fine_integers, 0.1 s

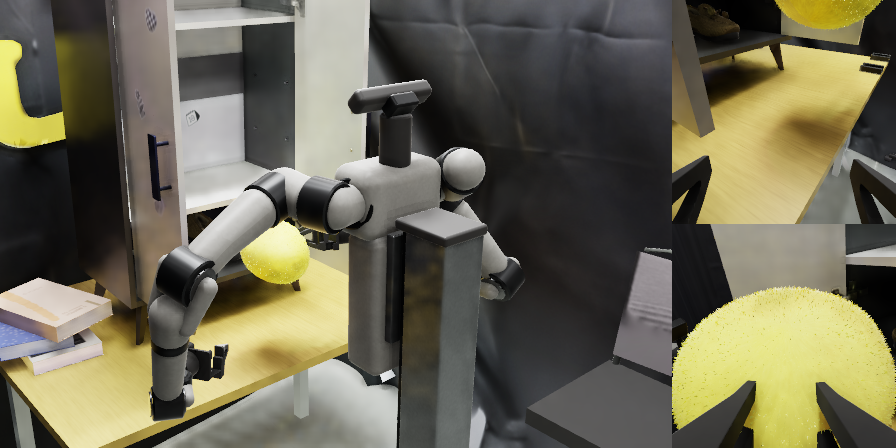R 417 -51 296, 36 93 1, 92 -35 -17, 31. L 332 253 147, 56 -82 -8, -83 -56 -2, 89. Base. Camera -1004 977 968, 73 -59 -34, -63 -78 0
41743,-5108,29617,-15139,-8587,-13588,3129,33182,25321,14670,17079,-9231,15931,8863,0,0,0

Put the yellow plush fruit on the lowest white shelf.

44770,-2766,32288,-15598,-8485,-14130,0,33207,25342,14693,17084,-9225,15925,8960,0,0,3
